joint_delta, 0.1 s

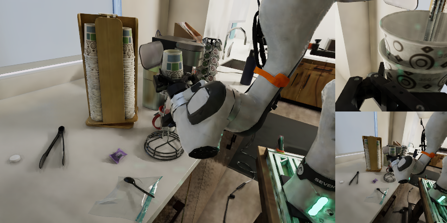R joints 4 8 17 -146 -105 79 150, 514 -93 322, 48 -85 24, 88 48 -5, 80. Camera 354 550 521, 21 -85 -48, -95 -29 9

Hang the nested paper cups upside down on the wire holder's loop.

R500522503516502490501499
